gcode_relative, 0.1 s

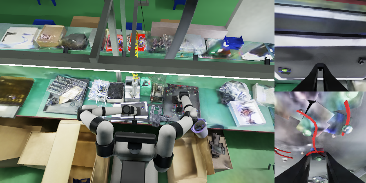R 525 -326 21, 30 3 -95, -8 100 1, 25. L 379 38 41, 33 4 -94, -11 99 1, 8. Camera -199 -13 1343, 52 3 -86, 7 -100 1

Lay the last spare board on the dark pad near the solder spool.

T1 G91 G1 X0.0 Y0.0 Z0.0 A0.0 B-0.1 C0.0 S18.2
T2 G91 G1 X0.4 Y0.3 Z-2.7 A0.0 B0.0 C0.0 S8.2
